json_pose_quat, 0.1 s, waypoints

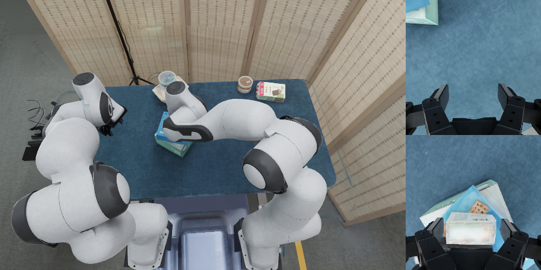R 431 112 170, 0 0 -100, -57 82 0, 73. L 409 404 235, 0 0 -100, -89 45 0, 62. Camera -101 9 1168, 46 0 -89, 2 -100 1
{"right": {"position": [0.431, 0.112, 0.170], "rotation": [0.002, -0.300, 0.954, 0.000], "gripper": 0.073}, "left": {"position": [0.409, 0.404, 0.235], "rotation": [0.001, -0.522, 0.853, 0.001], "gripper": 0.062}}

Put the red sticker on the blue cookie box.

{"right": {"position": [0.431, 0.111, 0.193], "rotation": [0.001, -0.298, 0.955, 0.002], "gripper": 0.072}, "left": {"position": [0.408, 0.404, 0.235], "rotation": [0.001, -0.522, 0.853, 0.003]}}
